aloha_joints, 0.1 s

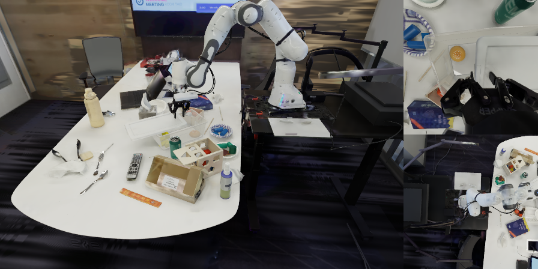R joints 10 43 0 -108 2 155 68, 624 116 138, 4 4 -100, 87 48 6, 50. Camera 416 1377 838, 5 -83 -55, -100 -5 0
[0.179, 0.757, -0.004, -1.891, 0.038, 2.704, 1.191, 0.58]

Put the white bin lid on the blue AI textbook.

[0.138, 0.751, 0.035, -1.907, 0.062, 2.719, 1.148, 0.57]
